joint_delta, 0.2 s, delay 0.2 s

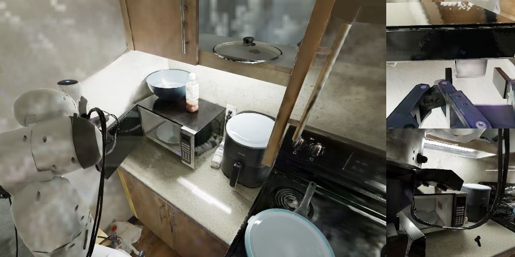R joints 18 5 37 -115 3 125 -47, 321 498 236, -4 13 -99, -98 -22 1, 55. Camera -5 -322 883, 68 42 -61, 53 -85 0

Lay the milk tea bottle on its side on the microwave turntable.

R495502501503495500498499
